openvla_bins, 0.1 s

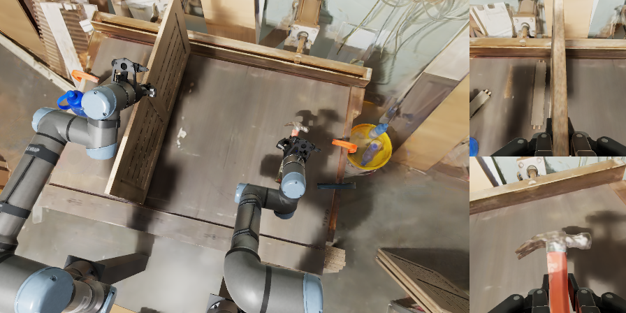R 237 -67 1254, 15 -54 83, 93 37 7, 25. L -301 -238 1044, 11 -35 93, 98 19 -5, 17. Camera 1336, 0 -23 -97

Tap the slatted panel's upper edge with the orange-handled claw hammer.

128 131 140 128 128 127 1 128 128 128 128 128 128 1
